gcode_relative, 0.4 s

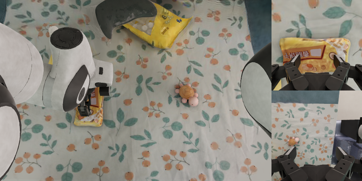R 339 -245 325, 2 0 -100, -100 -1 -2, 85. L 473 154 30, -1 0 -100, -100 1 1, 73. Camera 101 8 870, 43 0 -90, 0 -100 0

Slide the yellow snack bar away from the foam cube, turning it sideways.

T2 G91 G1 X0.2 Y-1.4 Z-5.7 A-0.1 B0.0 C0.4 S73.0
